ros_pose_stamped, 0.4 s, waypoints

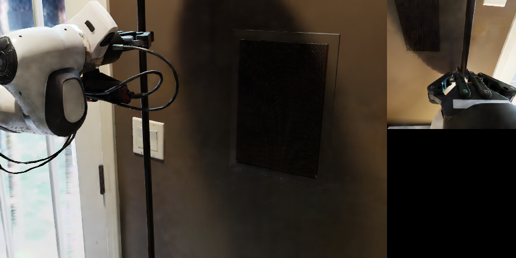R 414 381 1505, 78 62 3, -62 78 -1, 18. Camera 186 -543 1591, 33 90 -29, 94 -34 0
pose: {position: {x: 0.4140, y: 0.3806, z: 1.5050}, orientation: {x: -0.233, y: 0.655, z: 0.232, w: 0.680}}
gripper: {position: 0.0176}

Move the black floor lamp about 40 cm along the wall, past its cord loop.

pose: {position: {x: 0.3717, y: 0.4706, z: 1.4898}, orientation: {x: -0.270, y: 0.654, z: 0.271, w: 0.653}}
gripper: {position: 0.0001}
